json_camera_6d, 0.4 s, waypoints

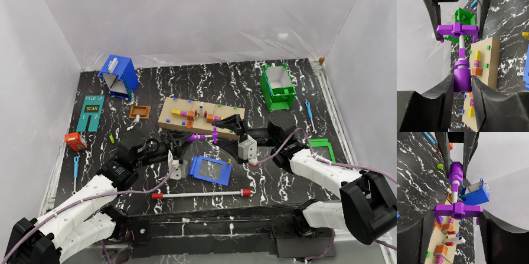R 56 7 841, -100 5 5, -7 -88 -46, 62. L -27 21 838, 93 -22 31, 6 89 46, 22. Camera 967, -3 -51 -86
{"right": {"position": [0.056, 0.007, 0.841], "rotation": [-0.017, 0.466, -0.884, -0.070, -0.883, -0.464], "gripper": 0.062}, "left": {"position": [-0.027, 0.021, 0.838], "rotation": [0.372, 0.408, -0.834, 0.059, 0.886, 0.460], "gripper": 0.022}}

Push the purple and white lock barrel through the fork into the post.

{"right": {"position": [0.054, 0.009, 0.839], "rotation": [0.001, 0.466, -0.885, -0.080, -0.882, -0.465], "gripper": 0.049}, "left": {"position": [-0.018, 0.019, 0.830], "rotation": [0.352, 0.419, -0.837, 0.053, 0.884, 0.465], "gripper": 0.008}}
